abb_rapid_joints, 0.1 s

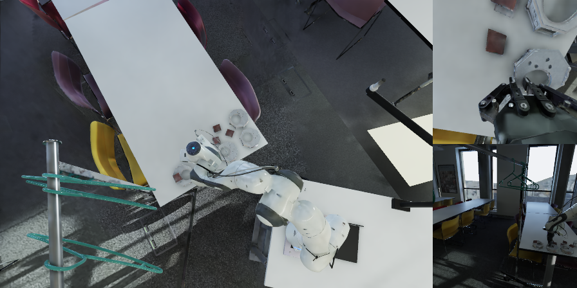R joints -28 45 5 -94 -6 138 -77, 622 -274 30, -2 -1 -100, -83 55 1, 23. Camera 469 -36 1442, 6 -25 -97, -98 -22 0
MoveAbsJ [-28.1,45.0,5.5,-94.2,-5.7,137.8,-76.6], vmax, fine, tool0;
g_MoveTo 23.2;

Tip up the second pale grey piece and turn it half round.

MoveAbsJ [-29.2,46.4,6.5,-92.2,-4.7,137.7,-77.8], vmax, fine, tool0;
g_MoveTo 0.0;
